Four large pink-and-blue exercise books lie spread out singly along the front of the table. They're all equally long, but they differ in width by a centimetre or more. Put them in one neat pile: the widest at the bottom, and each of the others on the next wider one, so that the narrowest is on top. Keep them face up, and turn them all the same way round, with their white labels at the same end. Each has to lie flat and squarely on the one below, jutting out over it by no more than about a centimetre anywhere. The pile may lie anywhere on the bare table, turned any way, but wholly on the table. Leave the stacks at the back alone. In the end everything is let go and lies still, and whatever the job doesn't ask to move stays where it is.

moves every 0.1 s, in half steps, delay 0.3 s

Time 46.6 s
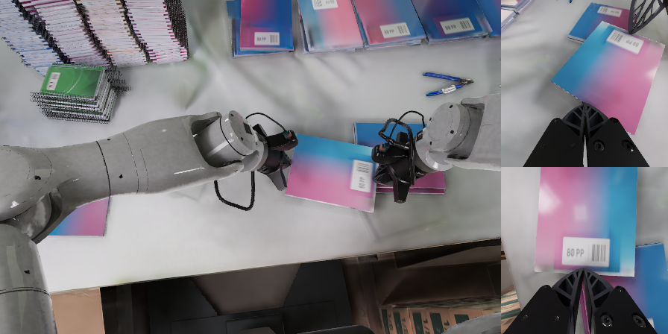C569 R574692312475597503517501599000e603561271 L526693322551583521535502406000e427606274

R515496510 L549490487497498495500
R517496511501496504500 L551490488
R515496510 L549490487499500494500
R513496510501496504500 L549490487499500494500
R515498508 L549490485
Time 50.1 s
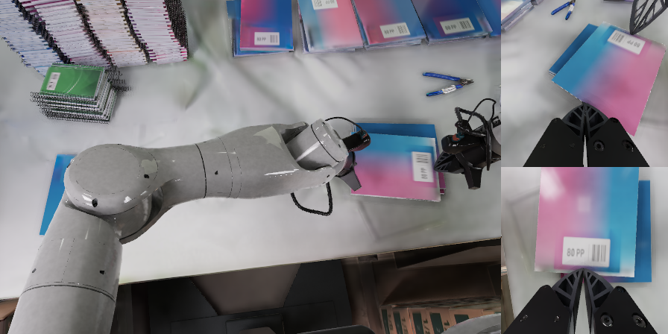C569 R609692318475597500504501600000e608568270 L560693323548583528547503412000e457614278

R493498507 L530488488
R491498507 L526490486
R487496506 L525490486
R485496506 L522488487e510492504
R483496505 L520488487e508492503
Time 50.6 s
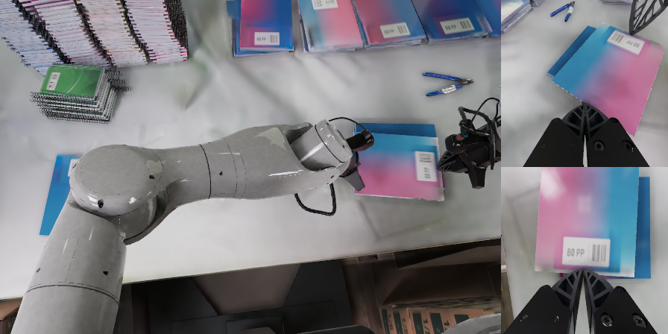C569 R611692319475597500503501600000e609569270 L562693323548583529548503412000e459614278

R483496505 L520488489
R483496505 L520490487
R483498503 L520490487
R483498503 L520490487
R483496503 L520490487
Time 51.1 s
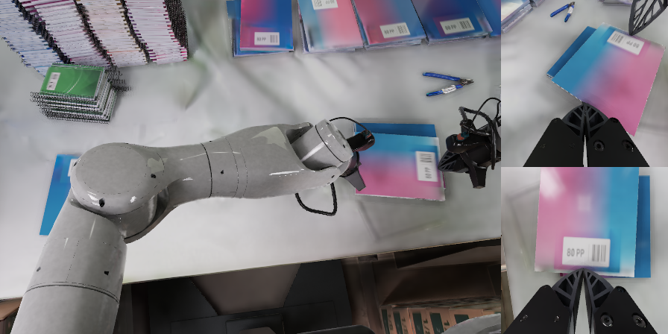C569 R611692319475597500503501600000e609569270 L562693323548583528548502412000e459613279

R483496503 L520490487
R483498503 L520490487
R483498503 L520490487
R483498503 L520490487
R483498503 L520490487
R485498508499498506500 L522490491499500496500
R486500512501496506500 L523490493
R489500521 L525490498
R490500523 L526490500
R490500525 L528492502
R490500527501496504500 L528492504499500496500
R490498527 L526492504
R490500527 L526492502
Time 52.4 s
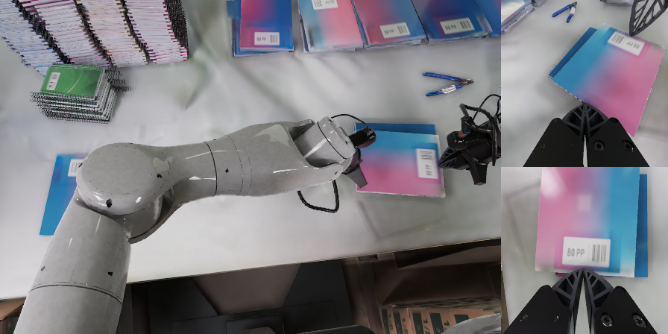C569 R612693321474597499502501600000e608571272 L563693325548583529549502413000e461613278

R490500527 L526492502
R490500527502496502500 L526494502499500496500
R490502527 L526496502
R490504525 L526498502
R487508520 L525502498
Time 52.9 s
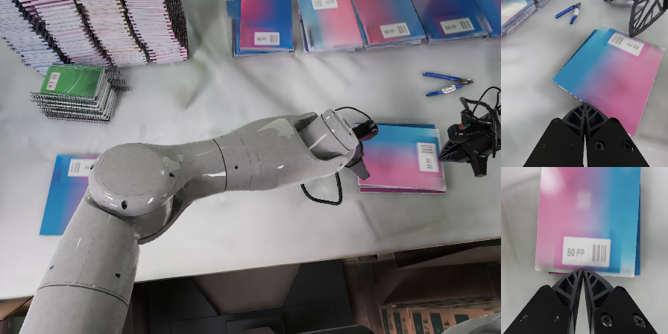C569 R614694326474597499501502600000e607575274 L564693329547583530550502413000e465613278

R485512516 L523508493
R484510512501496504500 L522508487
R484508510501496504500 L521504485
R491502509 L512502486
R499500508 L504502484
